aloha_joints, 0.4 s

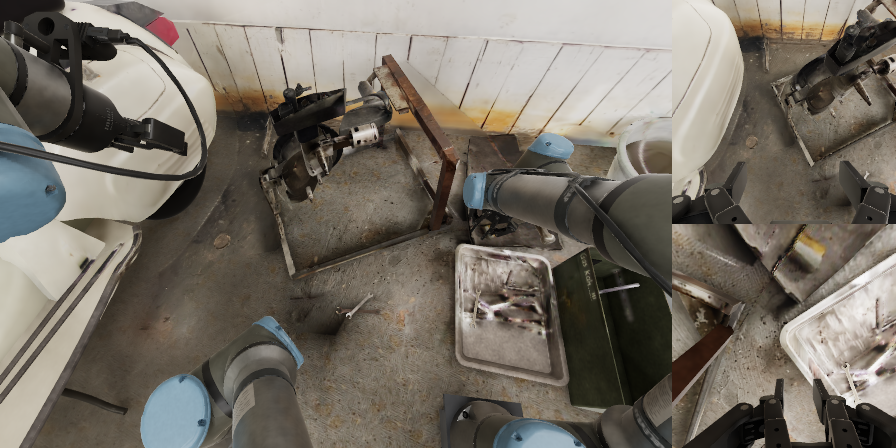R joints -87 -117 -111 -52 100 41, 514 -341 167, -17 14 -97, -63 -78 0, 31. L joints -46 -53 -110 -85 72 41, 372 340 617, 49 2 -87, 0 -100 -2, 88. Camera 73 0 939, 49 10 -87, 11 -99 -5
[-0.794, -0.929, -1.914, -1.488, 1.258, 0.710, 1.00, -1.519, -2.043, -1.937, -0.905, 1.751, 0.720, 0.36]

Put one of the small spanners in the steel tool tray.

[-0.794, -0.929, -1.914, -1.488, 1.258, 0.710, 1.00, -1.423, -1.871, -2.269, -0.707, 1.732, 0.987, 0.35]
